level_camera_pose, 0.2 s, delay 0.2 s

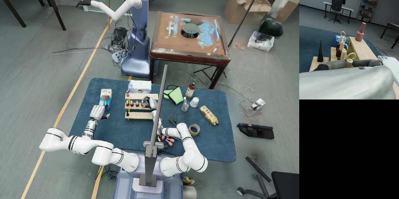R -39 1159 709, -92 27 28, 21 -25 95, 12, tips -1 104 114, -12 120 140, -19 82 91, -37 86 78, -52 84 64. L -281 1023 540, 44 79 43, -14 -41 90, 26, tips -30 93 117, -27 116 153, -7 83 92, 3 93 75, 22 92 73. Camera 1327, 2 84 54, 100 -2 0
R490790427408527528521475595012t500500500i500500500m500500500r500500500l500500500 L430756385544579543486459590026t500500500i500500500m500500500r500500500l500500500

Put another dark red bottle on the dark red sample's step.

R491791427408527528521475595000 L430756385544579543486459590031
